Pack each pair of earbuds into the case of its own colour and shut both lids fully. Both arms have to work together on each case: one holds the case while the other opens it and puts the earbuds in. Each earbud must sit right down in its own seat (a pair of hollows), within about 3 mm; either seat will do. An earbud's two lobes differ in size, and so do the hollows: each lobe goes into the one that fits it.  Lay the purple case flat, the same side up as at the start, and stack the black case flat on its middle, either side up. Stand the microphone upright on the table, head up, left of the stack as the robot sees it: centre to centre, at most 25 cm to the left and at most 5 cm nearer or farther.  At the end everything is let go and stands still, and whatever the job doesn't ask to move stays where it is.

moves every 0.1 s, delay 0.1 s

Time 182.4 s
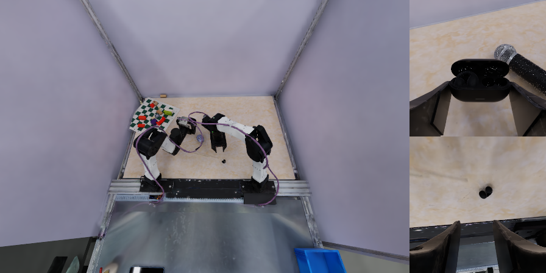C560 R516720348512599496599489513040 L467714406537502593593499463069

R489536478492443508500 L491507510497497500490
R490534484493456507500 L498510503496499501490
R491531489495468506500 L500511501496499501490
R491523495497480504500 L500510501496499501490
R492519497498487503500 L500510502496500501490
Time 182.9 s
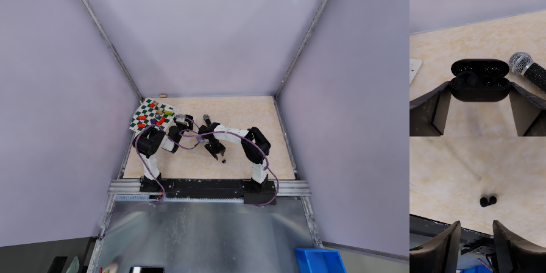C560 R515729342508600494578498563040 L463713410533501594594499467069

R493515496498492501500 L500509501497500500490
R494514495497494501500 L500506501
R495514493497495500500 L499503500
R496514493497496500500
R497513493497497499500 L499498501
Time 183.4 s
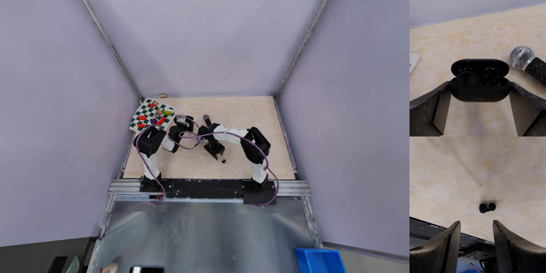C560 R514729342507600495575498566040 L464716410533504594594499467069

R498509496497498499500 L499498501
R498504499 L499498501
L499498501
R499498501 L499498501
R499497501 L499498501
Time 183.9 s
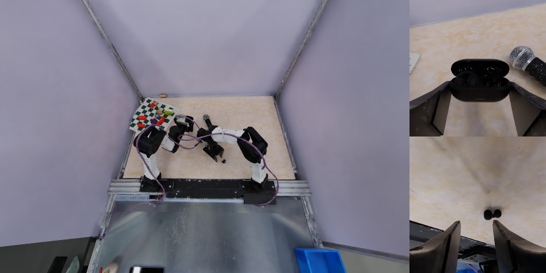C560 R513733340508599492573500568040 L463716410533504594594499467069

R499497501 L499498501
R499497501 L500498500
R499498501
R499498501
R499498501
R499498501
R500498501
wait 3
R507501500500501500500
R512502499500502500500
R519506498501503500500
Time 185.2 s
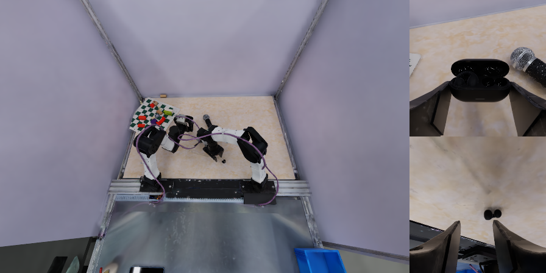C560 R513733341507599492573500568040 L463716410533504594594498467069

R524508497501504501500
R523508500502504502500
R516505504502504503500
R509507505502502503500
R505509504502501503500
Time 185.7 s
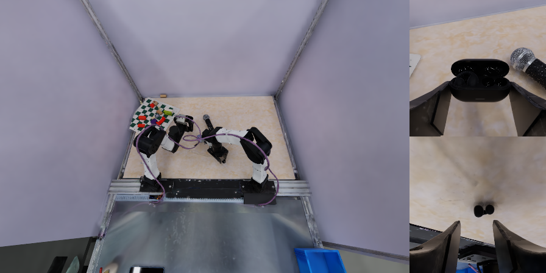C560 R520735339509599491576500565040 L463716410533503594594498467069

R505510502
R506510501
R505508502
R504508503
R503508503
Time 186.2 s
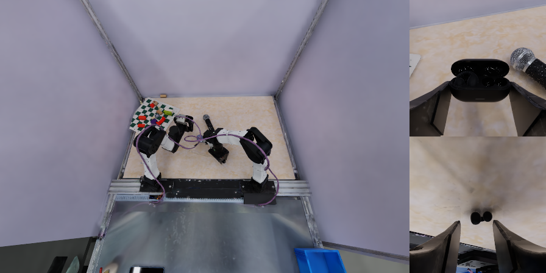C560 R521738339508599491576500565040 L463716410533503594594498467069

R503507502
R504506501
R505505501
R505505501
R505505500
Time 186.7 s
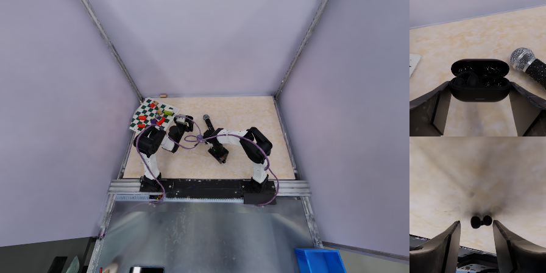C560 R521739339506600493576500565040 L463716410533503594594498467069

R505503500
R502501500
hold
hold
hold
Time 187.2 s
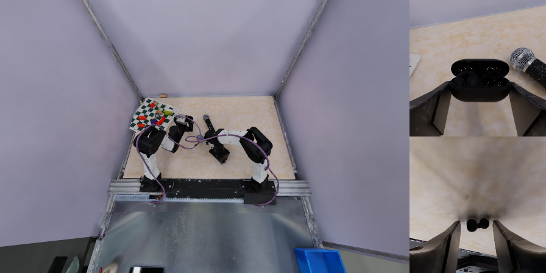C560 R522740339507599492576500565040 L463716410533503594594498467069

hold
hold
R500499500500500500481
R500499500500500500481
R500500500500500500486
R500500500500500500495
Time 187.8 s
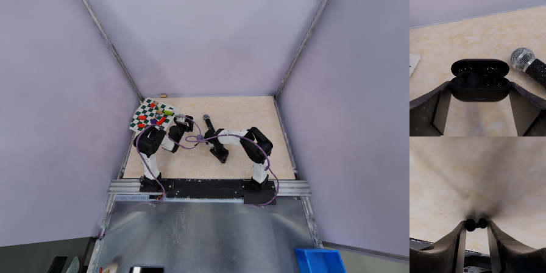C560 R522740339506600493576500565026 L463716410533503594594498467069

R500500500500500499495
hold
R499493505502499503506
R498487511505499506500
R497474524510498515500
R496465534514497523500
R494468542516499530500
R490476548517500536500
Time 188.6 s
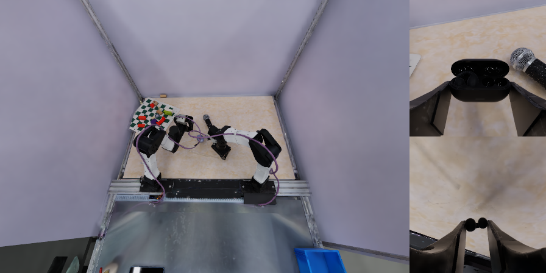C560 R523732345493600501576505565026 L463716410533503594594498467069

R486488549517500539500
R482494550517499540500
R478493551520497540500
R474488553523495540500
R474483552525494537500
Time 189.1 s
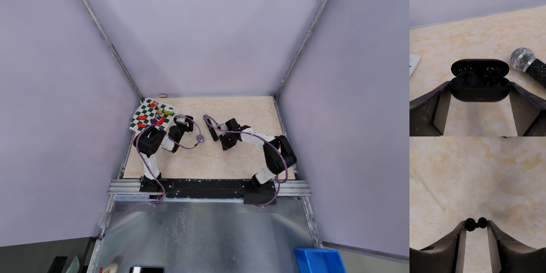C560 R524730360455587520575525561026 L463716410533503594594498467069

R475479551527493535500
R476478549528492531500
R478480546528491529500
R481483543527491525500
R484485541527491523500
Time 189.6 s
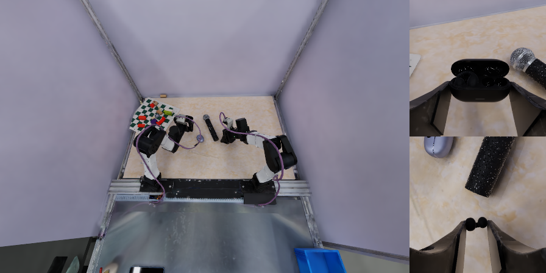C560 R521727375429559537564533570026 L463716410533503594594498467069

R485484539527491521500
R486482538528491519500
R487481537529490518500
R489481536530490516500
R491482535530490515500
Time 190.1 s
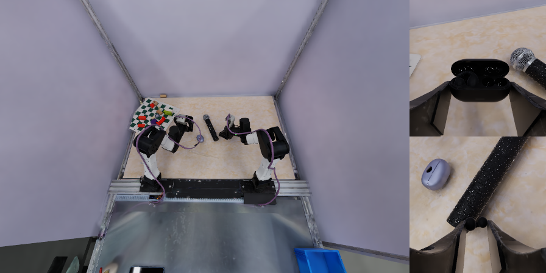C560 R518727387417534544553525581026 L463716410533503594594498467069

R491482535531490513500
R492488531529491511500
R493497526526492509500
R496509515519494506500
R498518508513496504500
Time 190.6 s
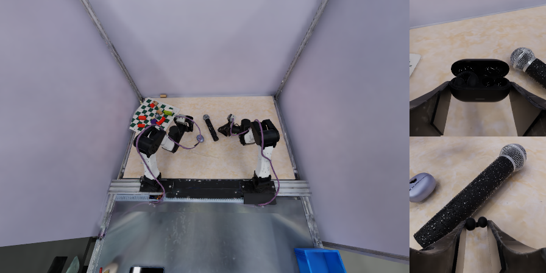C560 R517729397410513542544509589026 L463716410533504594594498467069

R499515505510498503500
R499512505508498503500
R500506506508499503500
R500503506507499502500
R500501505505499502500
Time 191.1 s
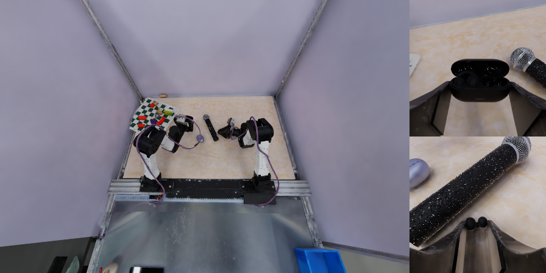C560 R517736397409509541542504591026 L463716410533504594594498467069

R499501505503499502500
R499501504503499502500
R499501504
R499502503
R499502504
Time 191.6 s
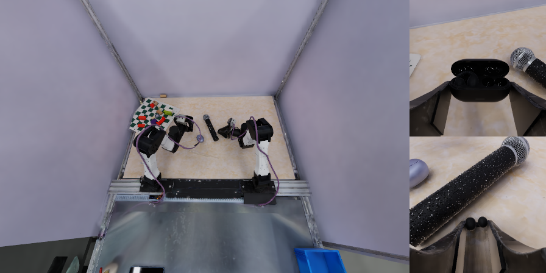C560 R517736397409508541541502591026 L463716410533504594594498467069

R500502503
R500501502
hold
hold
hold
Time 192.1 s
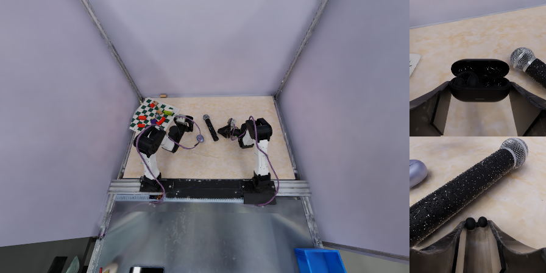C560 R517736398409505541541501591026 L463716410533504594594498467069

hold
R502501499
R504501498
R509501496499501499514
R513501493499500499514
R517497489499500499512
R519492487
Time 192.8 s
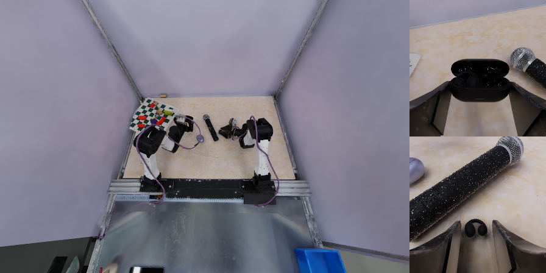C560 R520737398409506542542502591039 L463716410533504594594498467069

R515476488
R511461491
R504453494500500498500
R501455496498501497500
R498476495490504493500
